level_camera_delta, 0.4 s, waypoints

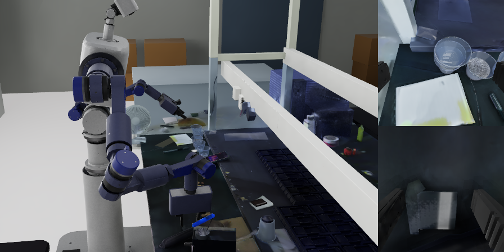R 2 871 1349, -3 98 19, 98 -1 19, 51. L -33 739 2205, 78 62 9, 13 -2 -99, 82. Camera 869, 0 34 94, 100 0 0

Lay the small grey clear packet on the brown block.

R500512501500500500499 L500500500500500500499
